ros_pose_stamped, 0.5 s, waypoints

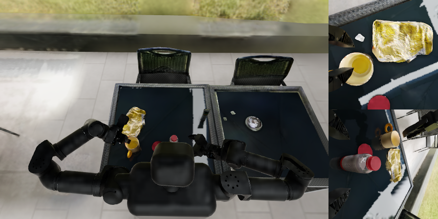R 284 -86 158, 41 71 -58, 87 -50 0, 94. L 317 283 128, 24 -11 -96, -42 -91 0, 44. Camera -115 26 1223, 52 1 -86, 1 -100 0
right_pose: {position: {x: 0.2841, y: -0.0863, z: 0.1576}, orientation: {x: -0.769, y: -0.444, z: -0.399, w: 0.231}}
right_gripper: {position: 0.0942}
left_pose: {position: {x: 0.3174, y: 0.2827, z: 0.1282}, orientation: {x: 0.968, y: -0.214, z: 0.130, w: 0.027}}
left_gripper: {position: 0.0440}

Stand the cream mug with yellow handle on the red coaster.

right_pose: {position: {x: 0.2841, y: -0.0862, z: 0.1576}, orientation: {x: -0.768, y: -0.444, z: -0.399, w: 0.231}}
left_pose: {position: {x: 0.3308, y: 0.2885, z: 0.0809}, orientation: {x: 0.968, y: -0.213, z: 0.129, w: 0.028}}
left_gripper: {position: 0.0429}
